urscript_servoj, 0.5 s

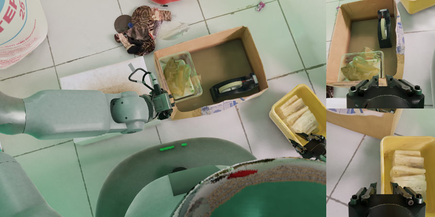R joints -4 16 -119 96 65 26 22, 172 -411 89, 47 18 -86, 48 -88 7, 30. L joints -10 -56 94 -106 -58 29 -14, 344 -18 186, 24 -43 -87, -97 -14 -19, 16. Camera 116 50 1262, 19 -3 -98, -16 -99 0
servoj([-0.0725, 0.2805, -2.0733, 1.6675, 1.1269, 0.4601, 0.3799]) # right
rq_move(176) # right
servoj([-0.1820, -0.9742, 1.6453, -1.8446, -1.0078, 0.4987, -0.2456]) # left
rq_move(214) # left

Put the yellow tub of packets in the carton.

servoj([-0.1022, 0.2875, -2.0384, 1.6554, 1.1287, 0.4563, 0.3765]) # right
rq_move(186) # right
rq_move(212) # left
